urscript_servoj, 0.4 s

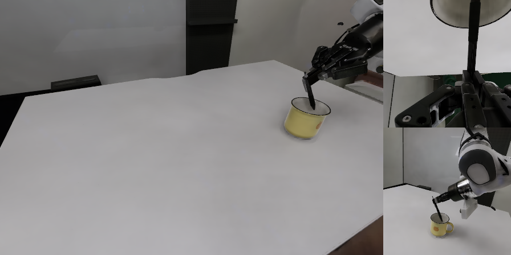R joints -64 34 34 -120 38 123 -137, 514 -107 166, 18 78 -60, -97 23 0, 9. Camera 260 346 341, 70 -37 -61, -45 -89 2
servoj([-1.1180, 0.6007, 0.5986, -2.0950, 0.6689, 2.1436, -2.3913])
rq_move(228)

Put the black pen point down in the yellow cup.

servoj([-1.0781, 0.7328, 0.5476, -2.0388, 0.6320, 2.1989, -2.4348])
rq_move(255)
